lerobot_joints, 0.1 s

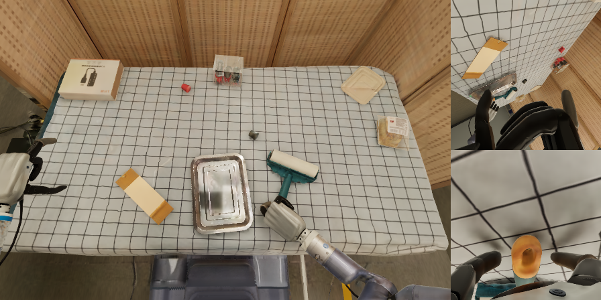R joints 15 -93 -2 -83 -109 55 -77, 277 -172 14, 48 -16 -86, 32 95 0, 52, tips -4 90 125, -15 132 142, -25 79 102, -36 78 79, -53 79 71. L joints -5 -65 -4 -93 84 86 6, 319 424 199, 47 -66 -58, 86 19 48, 101, tips 44 65 135, 55 155 135, 54 77 86, 61 79 67, 72 81 52. Camera 153 11 732, 40 0 -92, 4 -100 2
{"right_j1.pos": 15.5, "right_j2.pos": -92.9, "right_j3.pos": -1.5, "right_j4.pos": -82.5, "right_j5.pos": -108.5, "right_j6.pos": 54.9, "right_j7.pos": -77.2, "right_grip.pos": 50, "right_thumb_x.pos": -4.2, "right_thumb_y.pos": 89.7, "right_thumb_z.pos": 124.6, "right_index_x.pos": -15.3, "right_index_y.pos": 131.7, "right_index_z.pos": 141.8, "right_middle_x.pos": -25.4, "right_middle_y.pos": 78.7, "right_middle_z.pos": 102.2, "right_ring_x.pos": -36.2, "right_ring_y.pos": 78.3, "right_ring_z.pos": 78.6, "right_little_x.pos": -52.6, "right_little_y.pos": 78.7, "right_little_z.pos": 71.1, "left_j1.pos": -5.1, "left_j2.pos": -64.7, "left_j3.pos": -4.1, "left_j4.pos": -92.8, "left_j5.pos": 83.7, "left_j6.pos": 86.5, "left_j7.pos": 6.1, "left_grip.pos": 100, "left_thumb_x.pos": 44.5, "left_thumb_y.pos": 65.5, "left_thumb_z.pos": 135.3, "left_index_x.pos": 55.3, "left_index_y.pos": 155.2, "left_index_z.pos": 135.5, "left_middle_x.pos": 53.7, "left_middle_y.pos": 76.6, "left_middle_z.pos": 85.9, "left_ring_x.pos": 60.8, "left_ring_y.pos": 79.1, "left_ring_z.pos": 67.3, "left_little_x.pos": 71.6, "left_little_y.pos": 81.3, "left_little_z.pos": 51.9}

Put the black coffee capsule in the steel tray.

{"right_j1.pos": 16.1, "right_j2.pos": -89.7, "right_j3.pos": 0.2, "right_j4.pos": -88.4, "right_j5.pos": -105.6, "right_j6.pos": 52.3, "right_j7.pos": -79.1, "right_grip.pos": 58, "right_thumb_x.pos": -4.0, "right_thumb_y.pos": 90.2, "right_thumb_z.pos": 124.0, "right_index_x.pos": -15.4, "right_index_y.pos": 130.9, "right_index_z.pos": 141.8, "right_middle_x.pos": -25.4, "right_middle_y.pos": 78.7, "right_middle_z.pos": 102.2, "right_ring_x.pos": -36.2, "right_ring_y.pos": 78.3, "right_ring_z.pos": 78.6, "right_little_x.pos": -52.6, "right_little_y.pos": 78.7, "right_little_z.pos": 71.1, "left_j1.pos": -5.1, "left_j2.pos": -64.7, "left_j3.pos": -4.1, "left_j4.pos": -92.8, "left_j5.pos": 83.7, "left_j6.pos": 86.5, "left_j7.pos": 6.1, "left_grip.pos": 100, "left_thumb_x.pos": 44.5, "left_thumb_y.pos": 65.5, "left_thumb_z.pos": 135.3, "left_index_x.pos": 55.3, "left_index_y.pos": 155.2, "left_index_z.pos": 135.5, "left_middle_x.pos": 53.7, "left_middle_y.pos": 76.6, "left_middle_z.pos": 85.9, "left_ring_x.pos": 60.8, "left_ring_y.pos": 79.1, "left_ring_z.pos": 67.3, "left_little_x.pos": 71.6, "left_little_y.pos": 81.3, "left_little_z.pos": 51.9}
